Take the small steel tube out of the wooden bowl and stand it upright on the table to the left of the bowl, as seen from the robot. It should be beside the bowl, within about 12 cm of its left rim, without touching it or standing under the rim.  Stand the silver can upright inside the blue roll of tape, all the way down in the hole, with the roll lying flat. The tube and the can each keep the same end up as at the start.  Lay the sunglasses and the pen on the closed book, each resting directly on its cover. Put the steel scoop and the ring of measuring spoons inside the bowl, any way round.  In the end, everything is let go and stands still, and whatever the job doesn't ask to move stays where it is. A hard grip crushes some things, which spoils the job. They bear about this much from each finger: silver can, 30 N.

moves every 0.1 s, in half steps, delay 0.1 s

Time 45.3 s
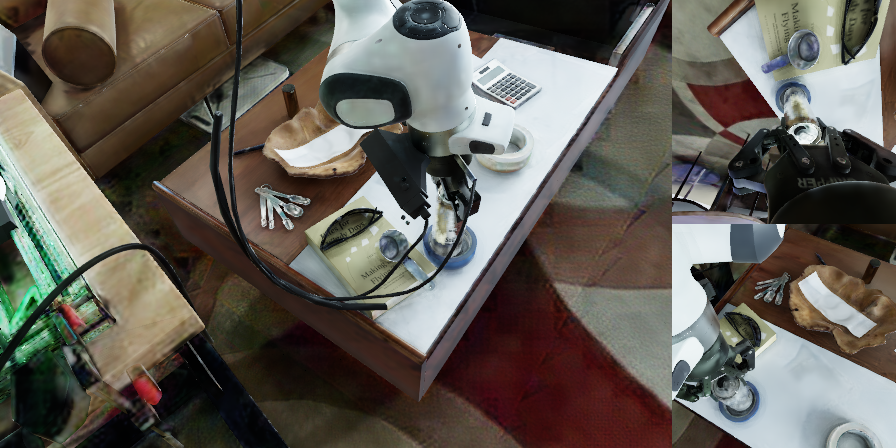C551 R533651375518598509464498593053e453500363

R506500499497500495529
R503500497497500497526
R500500498498500499516
R500500500498500499506
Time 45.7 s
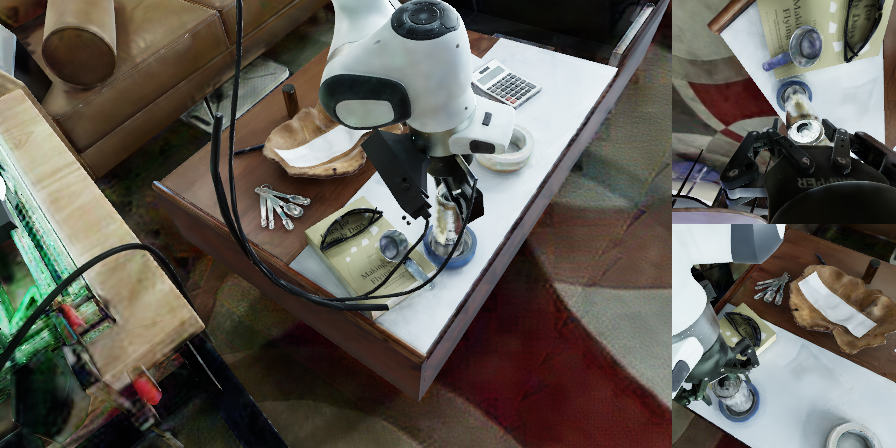C551 R534651375519598508464499593082e453500363

hold
hold
hold
hold
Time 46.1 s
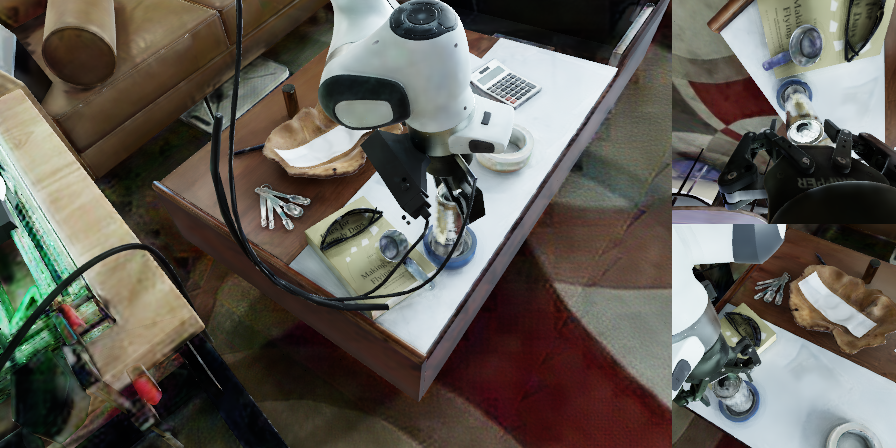C551 R534651375520598508464500593082e453500363

R499500496
R499500494
R499500496
hold
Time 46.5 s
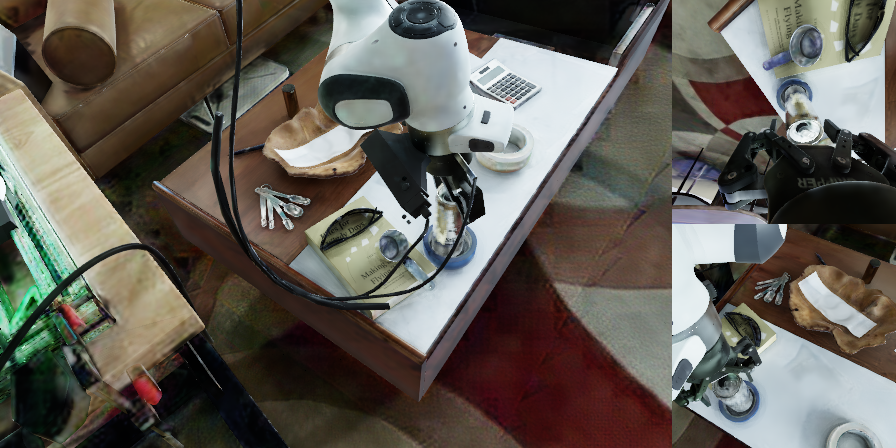C551 R534651375520598508463500593082e453500364

hold
hold
hold
hold
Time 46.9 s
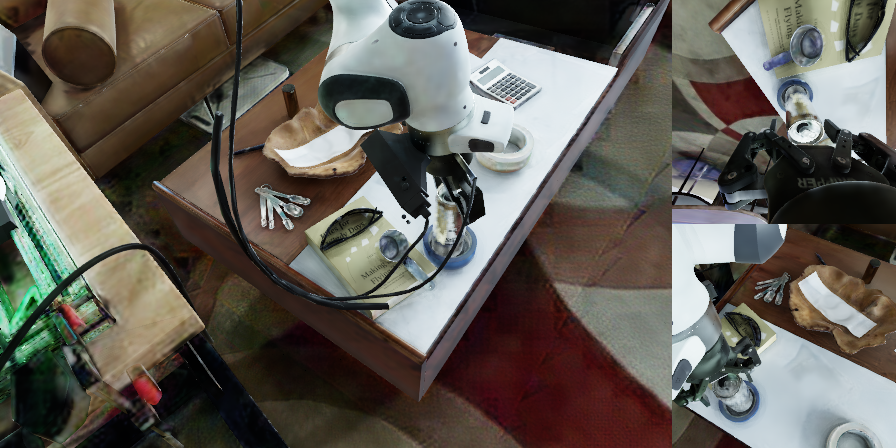C551 R534651375520598507464500593082e453500364

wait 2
R498482499
R498464499
R496428499
R492392500
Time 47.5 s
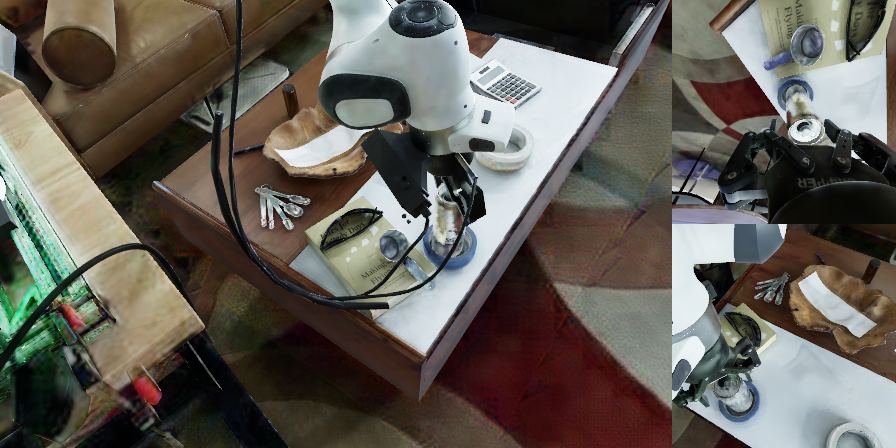C551 R535649375520598507464501593082e453498364

R479388497501506504500
R461398493502512508500
R449430491503524512500
R442458491504534516500
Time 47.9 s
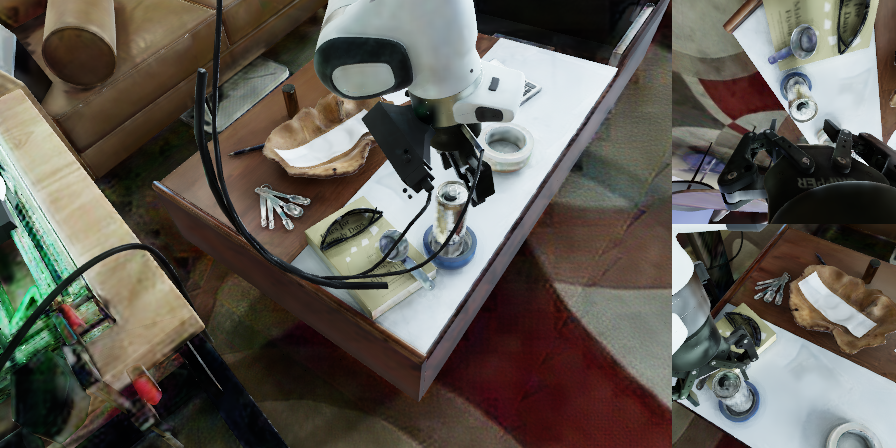C551 R535637374522597506469501595082e451489366

R436482488505550519500
R434494489505560521500
R427506486505570523500
R423512487505578523500
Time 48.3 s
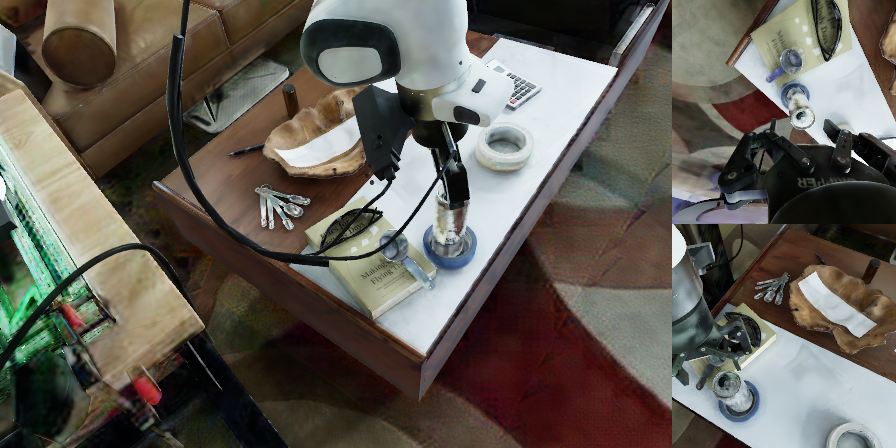C551 R527637371515599501497499600082e448485370

R423520485505582523500
R425526487505584523500
R425540485505568519500
R424552483506552515500
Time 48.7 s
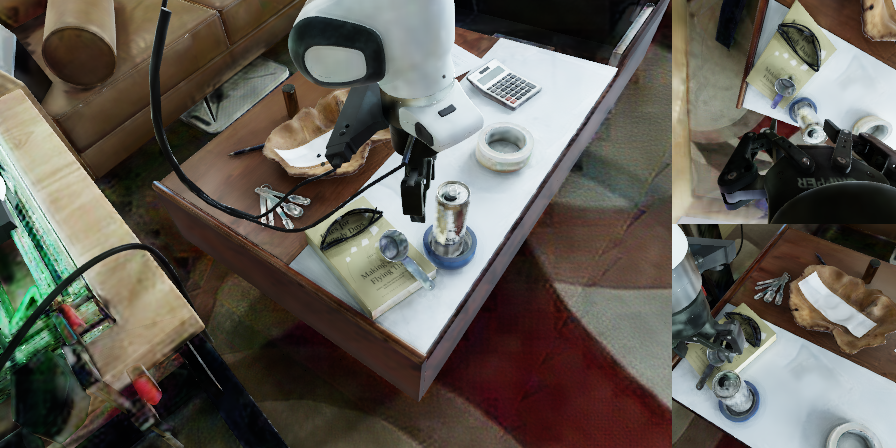C551 R517641368506600498537500593082e446486375

R433556485505532511500
R442554489506518509500
R463536500505510505500
R481518506506506501500
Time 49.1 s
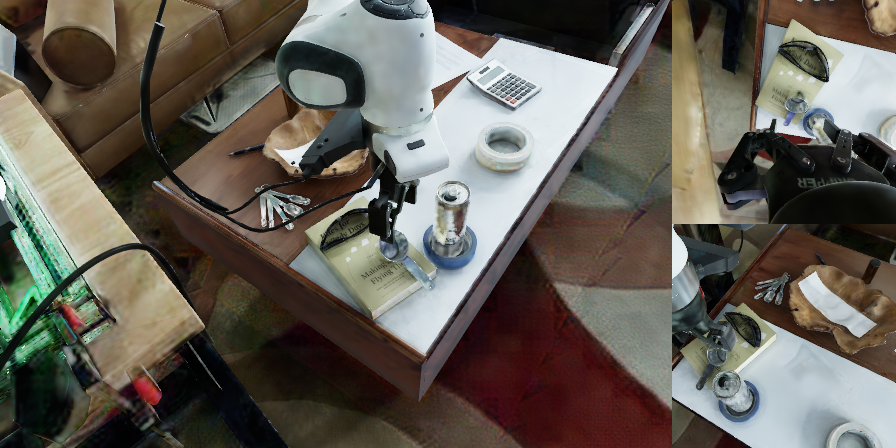C551 R508649364500600497547503588082e446489376

R494506510506504499500
R496500511508504498500
R496500511508504500500
R496500511508504500500
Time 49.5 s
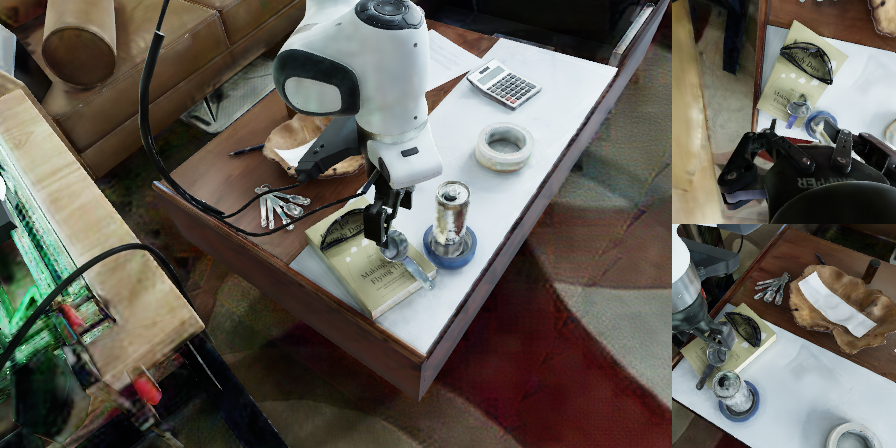C551 R508649365500600497548502587082e447490376

R498498509506502501500
R499496506
R501494506
R503494505
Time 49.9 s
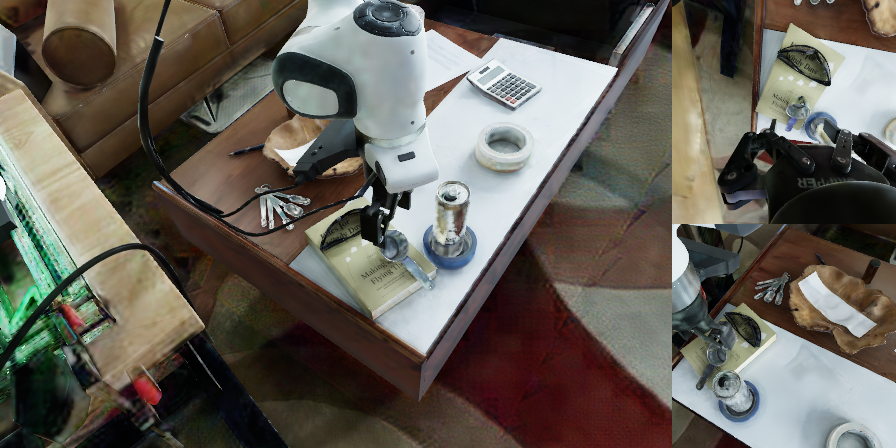C551 R507650365500600499550500587082e447490375

R503494503
R500496502
hold
hold
